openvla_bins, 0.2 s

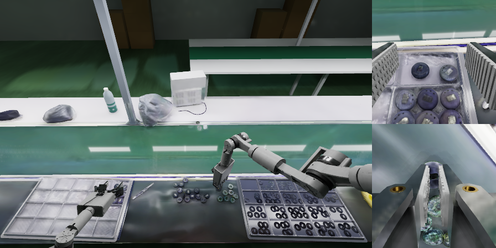R 170 320 909, 0 74 68, 71 -48 51, 9. L -340 287 840, 5 -16 99, 100 3 -4, 61. Base. Camera 875, 0 -74 -68

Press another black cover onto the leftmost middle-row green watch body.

128 129 129 128 128 128 35 128 128 128 128 128 128 196 128 128 128
